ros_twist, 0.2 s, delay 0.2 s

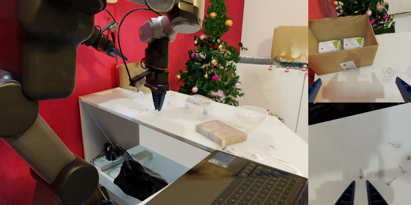R 375 -85 31, 0 0 -100, 22 98 0, 15. L 441 214 184, 81 -13 -58, -16 -99 0, 101. Camera -386 -770 383, 70 65 -31, 68 -73 0

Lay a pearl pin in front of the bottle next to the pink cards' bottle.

right_twist: {linear: {x: -0.001, y: -0.003, z: -0.050}, angular: {x: 0.00, y: 0.00, z: 0.04}}
right_gripper: {position: 0.015}
left_twist: {linear: {x: 0.000, y: 0.000, z: 0.000}, angular: {x: 0.00, y: 0.00, z: 0.00}}
left_gripper: {position: 0.101}
